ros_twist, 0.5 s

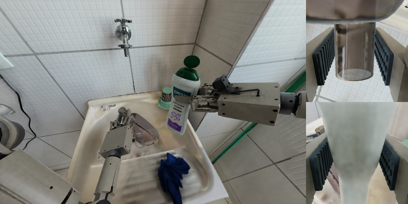R 612 -92 243, 59 70 -41, 76 -64 0, 34. L 664 120 90, 98 7 -20, -13 93 -34, 32. Base. Camera 377 -2 445, 71 0 -70, 0 -100 0

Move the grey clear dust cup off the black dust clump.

right_twist: {linear: {x: 0.000, y: 0.000, z: 0.000}, angular: {x: 0.00, y: 0.00, z: 0.00}}
right_gripper: {position: 0.000}
left_twist: {linear: {x: 0.015, y: -0.057, z: 0.006}, angular: {x: 0.22, y: -0.01, z: -0.23}}
left_gripper: {position: 0.000}
cmd_vel: {linear: {x: 0.000, y: 0.000}, angular: {z: 0.000}}
